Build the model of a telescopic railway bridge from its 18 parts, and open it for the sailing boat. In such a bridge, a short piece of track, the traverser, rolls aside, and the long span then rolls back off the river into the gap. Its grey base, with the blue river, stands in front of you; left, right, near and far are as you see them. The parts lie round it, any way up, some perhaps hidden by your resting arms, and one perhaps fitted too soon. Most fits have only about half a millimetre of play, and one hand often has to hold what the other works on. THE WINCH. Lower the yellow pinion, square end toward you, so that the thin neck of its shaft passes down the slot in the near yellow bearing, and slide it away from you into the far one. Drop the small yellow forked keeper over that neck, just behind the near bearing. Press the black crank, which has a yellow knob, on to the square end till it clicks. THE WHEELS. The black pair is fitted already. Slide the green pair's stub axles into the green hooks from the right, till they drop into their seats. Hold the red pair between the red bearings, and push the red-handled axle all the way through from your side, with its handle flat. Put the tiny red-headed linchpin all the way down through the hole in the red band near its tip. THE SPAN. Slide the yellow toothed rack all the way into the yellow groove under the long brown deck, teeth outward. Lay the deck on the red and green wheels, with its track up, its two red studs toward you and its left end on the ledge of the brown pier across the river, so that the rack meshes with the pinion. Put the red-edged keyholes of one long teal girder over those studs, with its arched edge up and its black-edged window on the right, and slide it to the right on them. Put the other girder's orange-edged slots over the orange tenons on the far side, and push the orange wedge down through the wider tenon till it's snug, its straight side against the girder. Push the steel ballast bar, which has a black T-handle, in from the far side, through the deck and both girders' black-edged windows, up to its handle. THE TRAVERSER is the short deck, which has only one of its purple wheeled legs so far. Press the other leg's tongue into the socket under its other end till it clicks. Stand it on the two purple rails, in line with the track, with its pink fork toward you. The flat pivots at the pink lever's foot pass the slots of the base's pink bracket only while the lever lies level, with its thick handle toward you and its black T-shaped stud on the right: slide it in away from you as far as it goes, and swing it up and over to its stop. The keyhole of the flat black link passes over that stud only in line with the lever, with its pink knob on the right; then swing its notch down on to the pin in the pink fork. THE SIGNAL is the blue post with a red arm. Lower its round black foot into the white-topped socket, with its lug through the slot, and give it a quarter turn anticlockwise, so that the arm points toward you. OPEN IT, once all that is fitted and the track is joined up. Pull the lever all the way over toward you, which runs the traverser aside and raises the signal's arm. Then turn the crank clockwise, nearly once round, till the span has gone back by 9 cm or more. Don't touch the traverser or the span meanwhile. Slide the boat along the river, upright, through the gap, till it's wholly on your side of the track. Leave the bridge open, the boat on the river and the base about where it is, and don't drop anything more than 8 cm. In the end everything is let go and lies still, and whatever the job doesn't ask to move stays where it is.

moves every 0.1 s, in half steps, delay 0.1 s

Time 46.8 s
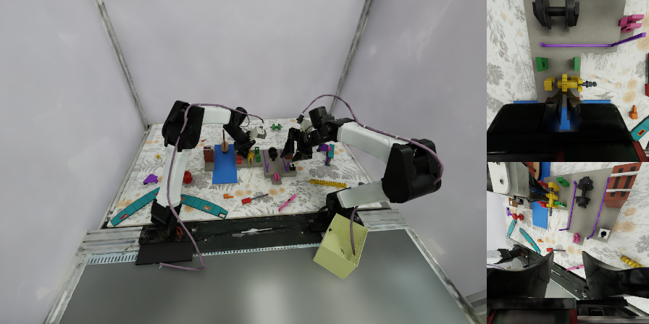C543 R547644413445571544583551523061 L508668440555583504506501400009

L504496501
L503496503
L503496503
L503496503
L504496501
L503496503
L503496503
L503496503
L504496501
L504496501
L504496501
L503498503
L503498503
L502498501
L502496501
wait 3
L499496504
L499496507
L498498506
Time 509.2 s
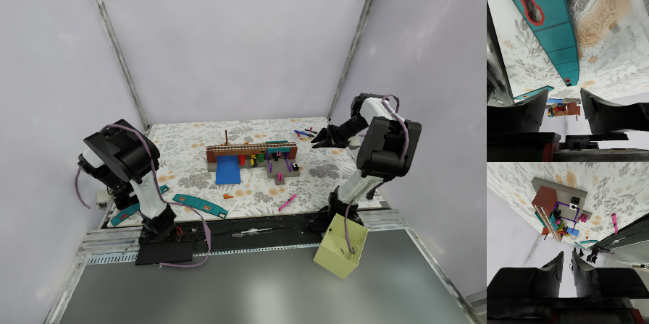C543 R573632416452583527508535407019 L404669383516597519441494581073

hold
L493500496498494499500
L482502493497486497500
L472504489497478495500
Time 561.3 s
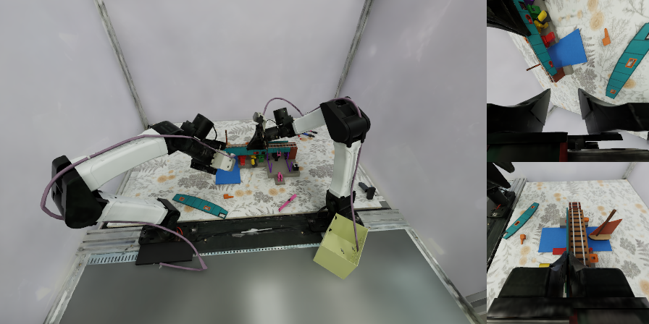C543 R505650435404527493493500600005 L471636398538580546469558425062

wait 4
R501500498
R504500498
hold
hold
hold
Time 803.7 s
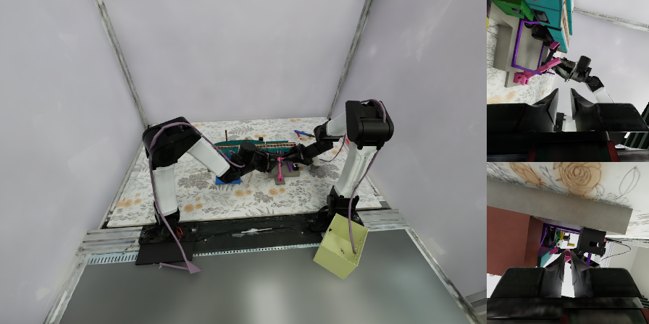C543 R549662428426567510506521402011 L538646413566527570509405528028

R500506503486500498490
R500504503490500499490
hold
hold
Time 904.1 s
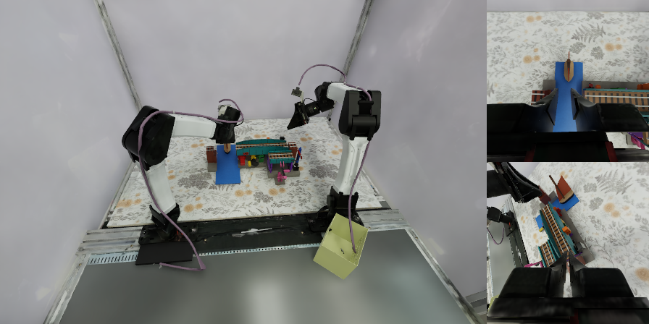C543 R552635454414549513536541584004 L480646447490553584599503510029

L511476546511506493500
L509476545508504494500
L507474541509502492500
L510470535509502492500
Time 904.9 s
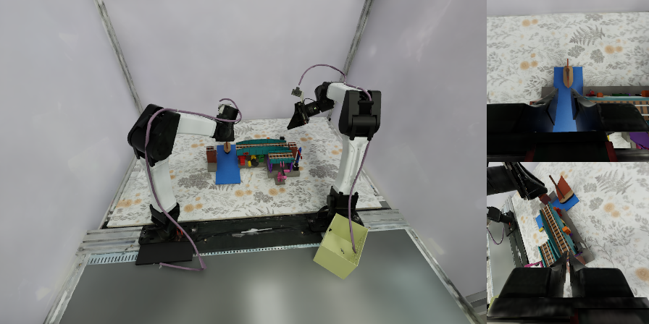C543 R552635454414549513536541584004 L480648453492553584600503507029

L508470528510500495500
L509466523511500493500
L510466522511500493500
L509466521509500492500
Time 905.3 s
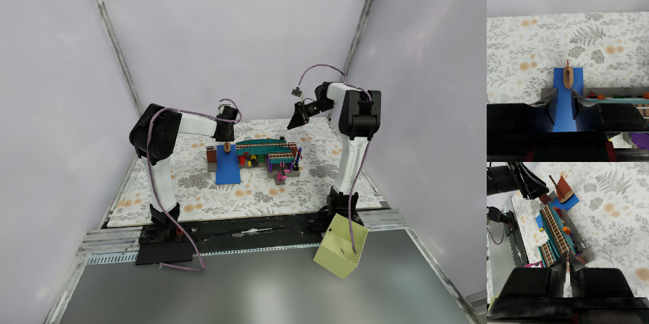C543 R552635454414549513536541584004 L480649454493553585600503507029

L508468518508498494500
L507472516508498494500
L505480512505498497500
L500494506
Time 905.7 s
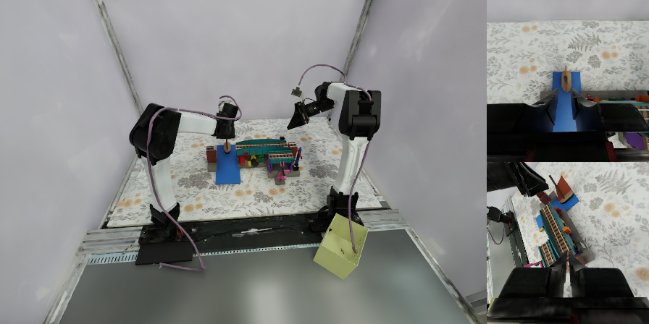C543 R552635454414549513536541584004 L481645456494550587600501507029

hold
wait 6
L498504506
L497506510
L497510516
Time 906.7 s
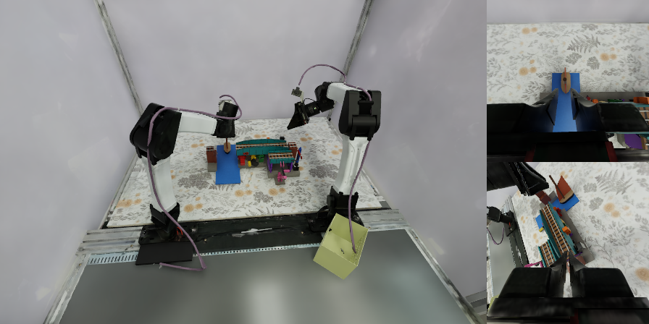C543 R552635454414549513536541584004 L481645457493550586600501507029

L497512519
L500508521
L503504521
L504500517
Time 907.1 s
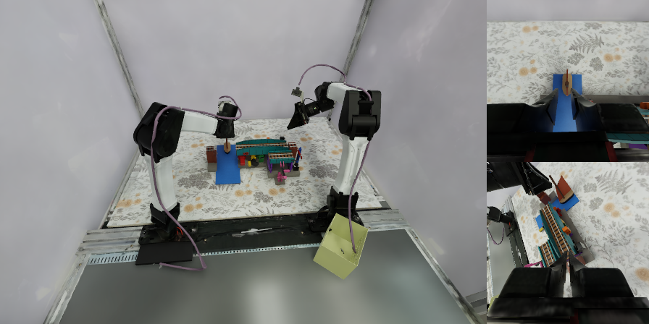C543 R552635454414549513536541584004 L480648460491551586600501509029

L505500515
L507502516503506497500
L507502514501506498500
L508502509501506498500
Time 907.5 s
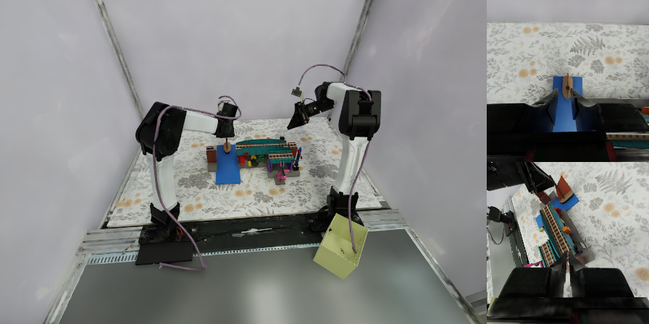C543 R552635454414549513536541584004 L479649462491550586599501510029

L510498503501506498500
L511496502501506498500
L511496502501506498500
L511496502501506498500
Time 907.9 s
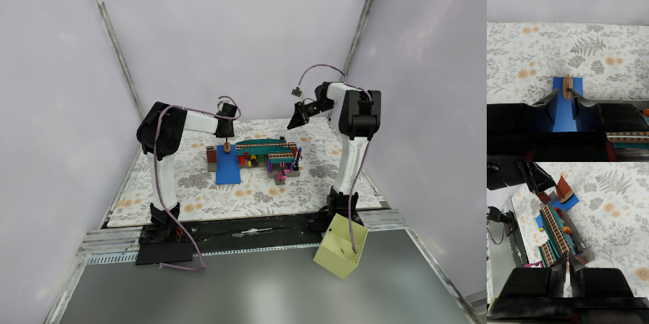C543 R552635454414549513536541584004 L479649462491550586600500510029

L509496502500506500500
L507498501
L504498501
hold
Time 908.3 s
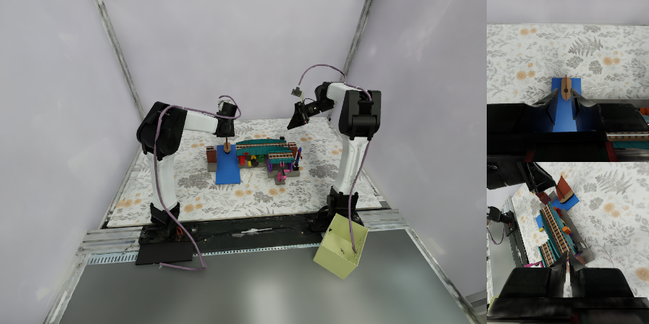C543 R552635454414549513536541584004 L480648463494550586600500508029

hold
L500504503
L500508506
L501510508
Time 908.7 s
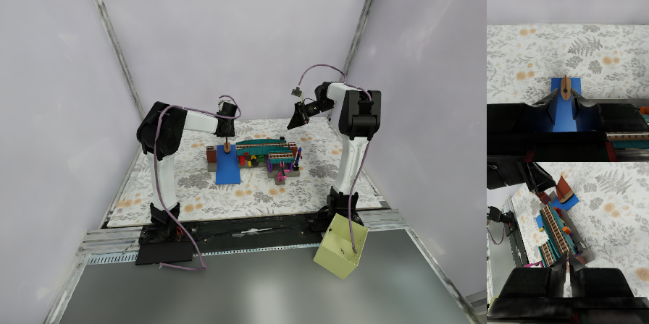C543 R552635454414549513536541584004 L481648463494550586600500507029

L501510511
L498506509
L496500507
L496496505
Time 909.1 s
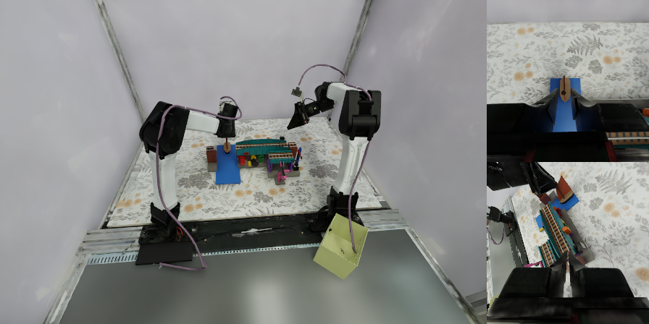C543 R552635454414549513536541584004 L481650464494551586600501506029

L495496503
L495498503
L495498503
L495498503
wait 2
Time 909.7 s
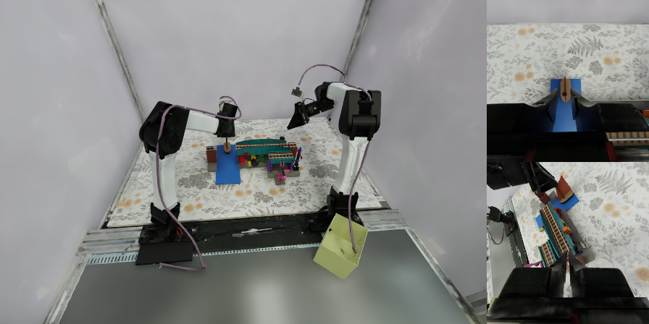C543 R552635454414549513536541584004 L481650464494550586600500507029

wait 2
L500500500501500498494
L500500500501500498494
L501502498500500500487
L500502497500500500487
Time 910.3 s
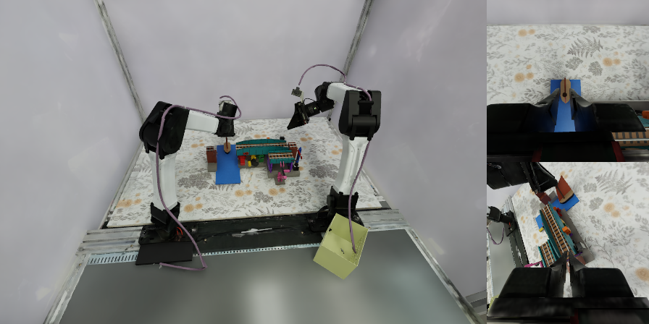C543 R552635454414549513536541584004 L481649465494550587600500507022

L500504497500500500488
L500504497500500500491
L498504496499500502493
L498506496497500500494
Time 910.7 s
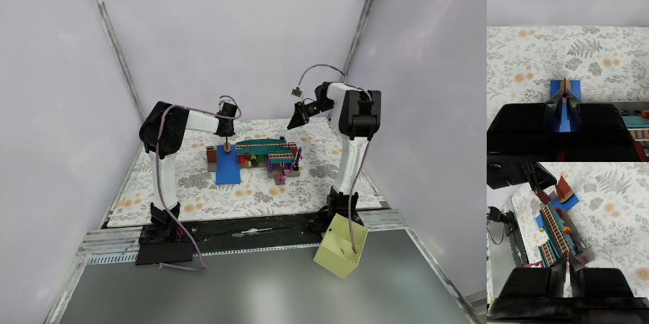C543 R552635454414549513536541584004 L481649465494549587600500507008

L498506496497500500495
L498504496499500502495
L498506496499500502495
L498504496499500502504
L498506496
L498504496
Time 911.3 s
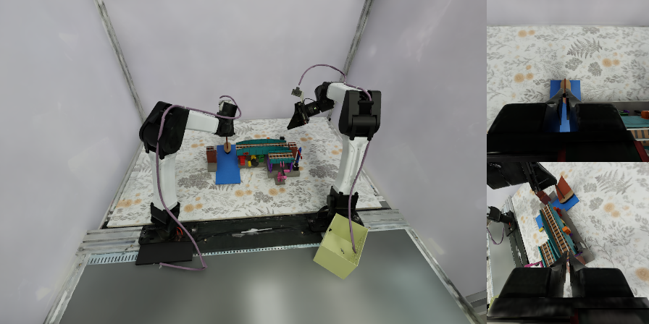C543 R552635454414549513536541584004 L481649465494549587600500507008

L498504496
L498504496
L498504496
L498504496
L498504496
L498504496
L498504496
L498504496
L498504496
L498504496
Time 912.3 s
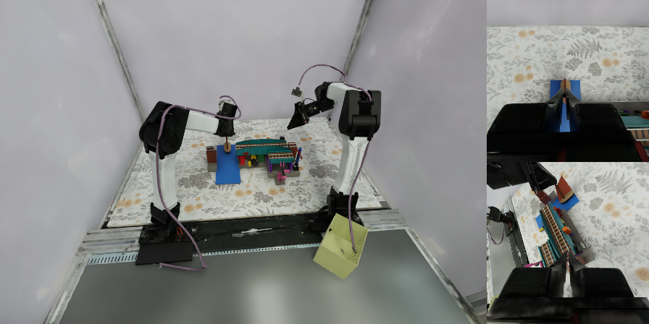C543 R552635454414549513536541584004 L481649465494549587600499507008

L498504496
L498504496
L498504496
L498504496
L498504496
L498504496
L497504497
L497504497
L497504497
L498504496
L498504496
L497504497
L499504489
L501504480
L502504467
L501504459
L505504454
L506504453
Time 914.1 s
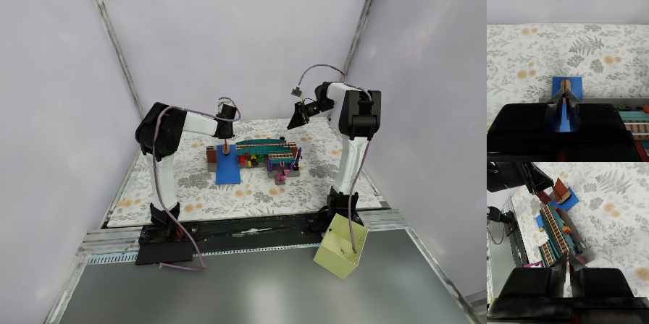C543 R552635454414549513536541584004 L480649459493549587600501508008

L508506454
L508506454
L508506454
L511506454
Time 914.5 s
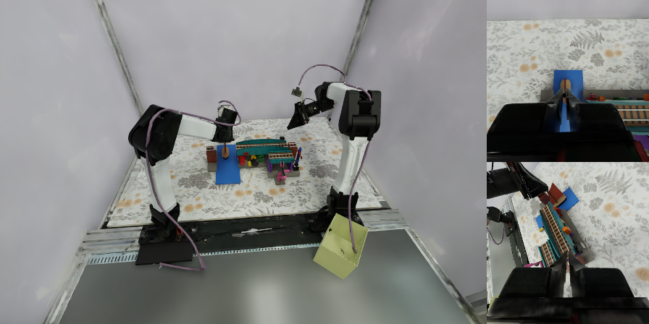C543 R552635454414549513536541584004 L480649452492548587600502508008

L511506454495500496500
L511506454
L511506454
L509506452
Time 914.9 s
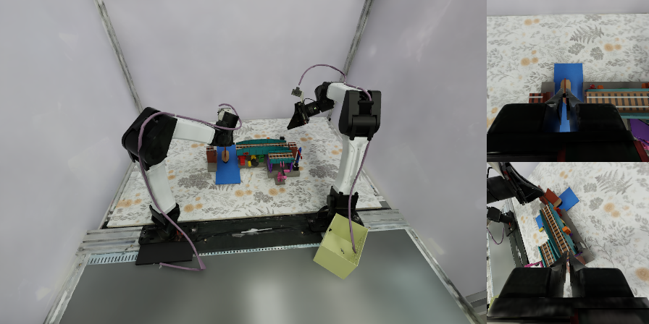C543 R552635454414549513536541584004 L480649445492549587600502508008

L509506452
L509506452
L511506454
L509506452
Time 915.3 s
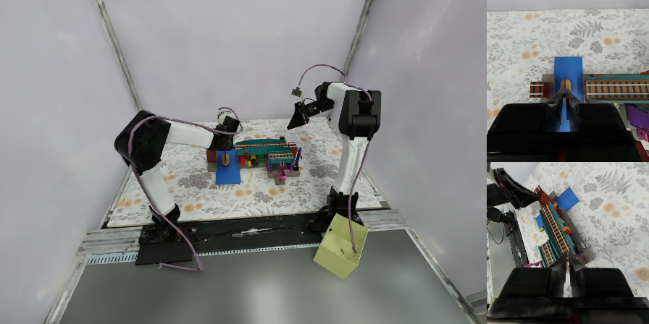C543 R552635454414549513536541584004 L481649438492549587600503508008

L509506452
L509506452
L509506452
L509506452
